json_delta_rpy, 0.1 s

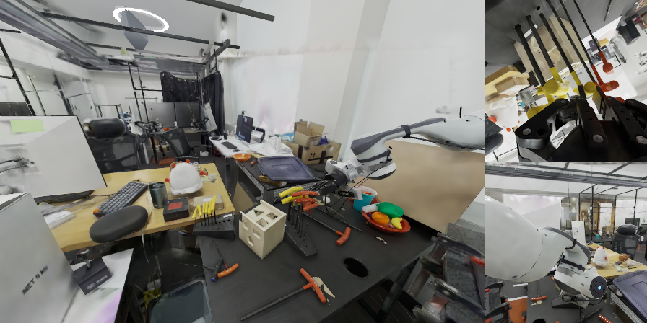R 557 -47 208, 31 87 -37, -75 47 47, 15. Camera 324 529 564, 71 -61 -35, -65 -76 1

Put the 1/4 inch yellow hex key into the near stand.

{"arm": {"position": {"x": -0.3, "y": 0.1, "z": -1.5}, "grip": 0.00}}
